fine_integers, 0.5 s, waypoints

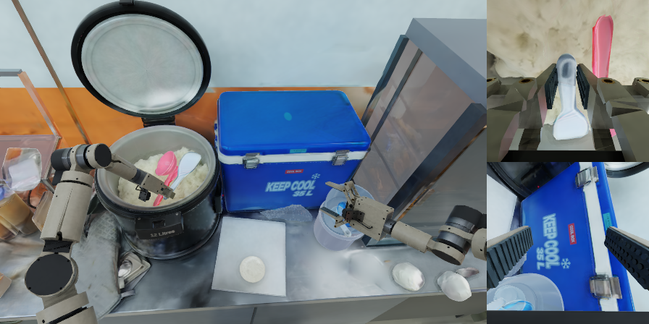R 493 -121 328, 75 57 -35, 49 -11 87, 74. L 589 355 236, 29 -31 -90, 55 83 -11, 21. Camera 52 180 988, 66 -8 -75, -8 -100 4
49278,-12149,32821,14338,18722,15832,7449,58878,35453,23581,7586,26403,-3207,2071

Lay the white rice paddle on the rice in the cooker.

49274,-12131,32827,14349,18707,15822,7555,58931,35468,22451,7458,26393,-3267,0
